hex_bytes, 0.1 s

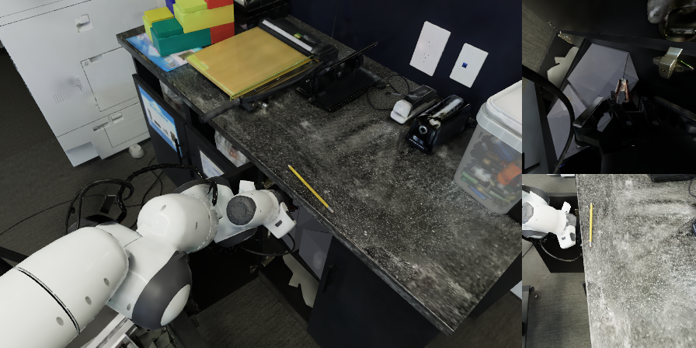R 95 949 700, 41 71 58, 8 -66 75, 45. Camera 763, 0 76 65, 100 0 0

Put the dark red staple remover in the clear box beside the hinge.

8027F980080D802803678
